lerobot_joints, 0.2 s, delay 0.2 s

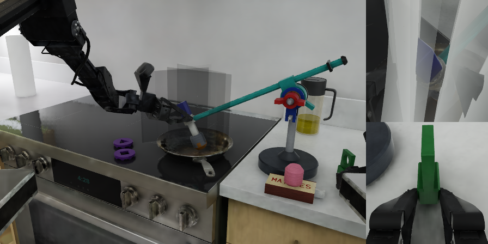R joints -28 66 34 -29 -80 -5, 407 -393 15, 94 3 -35, 3 -100 -1, 22. L joints -13 69 -31 82 -57 -55, 588 0 110, 33 -91 -27, -93 -36 7, 56. Camera -290 7 397, 94 0 -33, 0 -100 0
{"right_j1.pos": -28.0, "right_j2.pos": 66.4, "right_j3.pos": 34.4, "right_j4.pos": -29.1, "right_j5.pos": -80.1, "right_j6.pos": -4.5, "right_grip.pos": 28, "left_j1.pos": -12.6, "left_j2.pos": 68.9, "left_j3.pos": -30.5, "left_j4.pos": 82.1, "left_j5.pos": -56.8, "left_j6.pos": -55.0, "left_grip.pos": 72}

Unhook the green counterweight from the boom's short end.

{"right_j1.pos": -27.8, "right_j2.pos": 66.5, "right_j3.pos": 34.5, "right_j4.pos": -28.8, "right_j5.pos": -80.4, "right_j6.pos": -4.6, "right_grip.pos": 57, "left_j1.pos": -13.0, "left_j2.pos": 70.3, "left_j3.pos": -31.3, "left_j4.pos": 82.4, "left_j5.pos": -56.6, "left_j6.pos": -55.4, "left_grip.pos": 73}
